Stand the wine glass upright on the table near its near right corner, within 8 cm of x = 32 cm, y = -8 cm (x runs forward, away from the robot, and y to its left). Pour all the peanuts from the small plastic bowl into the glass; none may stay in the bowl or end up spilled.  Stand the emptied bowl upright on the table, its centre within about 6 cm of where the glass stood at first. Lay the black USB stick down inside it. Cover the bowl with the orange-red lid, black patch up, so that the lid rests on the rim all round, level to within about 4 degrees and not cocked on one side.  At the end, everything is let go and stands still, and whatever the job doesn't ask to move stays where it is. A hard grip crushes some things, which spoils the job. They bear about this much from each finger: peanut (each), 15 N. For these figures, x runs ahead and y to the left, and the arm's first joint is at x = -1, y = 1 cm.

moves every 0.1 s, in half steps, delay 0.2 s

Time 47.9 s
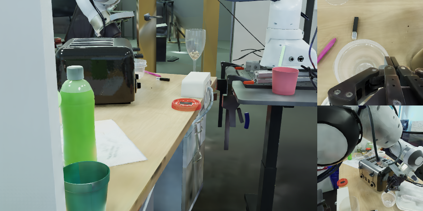C517 R474570612558578476460502408004e540462618

hold
hold
hold
hold
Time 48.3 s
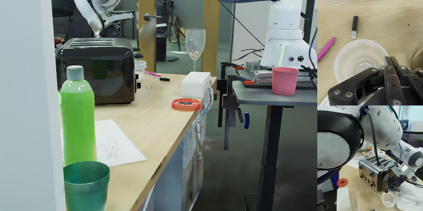C517 R474570612559577476459503409004e539464618

R500500500501500502518
R500500500501500502518
R500500500501500502518
R503500501501500502507
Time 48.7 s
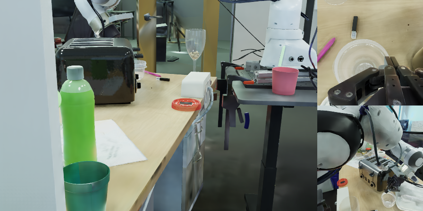C517 R473571612559577476459503409009e539464617

hold
R504498499
R506498501
R506496501
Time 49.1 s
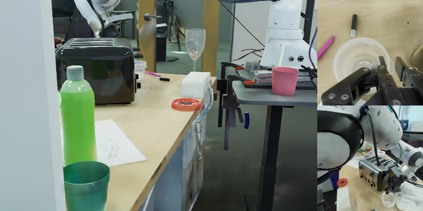C517 R473571612558578476459503409022e539464617

R504494502
R504492502
R504492502
R484470509
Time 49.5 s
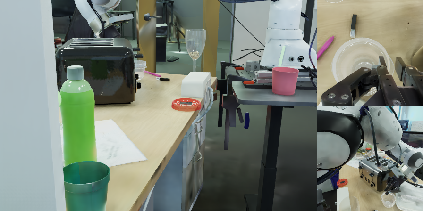C517 R473571611558578476459503409022e539464617

R467450516
R478430520506504505500
R493420525514508513500
R533438519520512518500
